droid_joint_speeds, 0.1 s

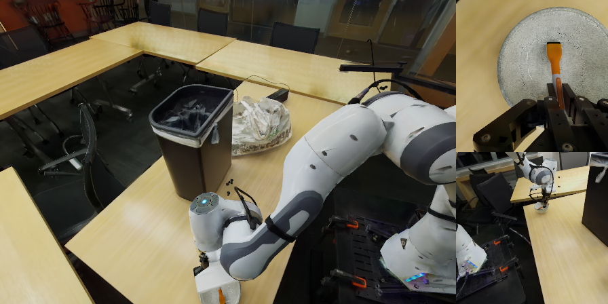R joints 2 39 17 -105 2 140 71, 587 231 57, -12 19 -97, 85 53 0, 10. Camera 490 424 838, 20 -68 -70, -96 -27 -1

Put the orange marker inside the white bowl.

[0.00, 0.04, 0.00, 0.05, -0.02, -0.01, -0.04, 0.97]
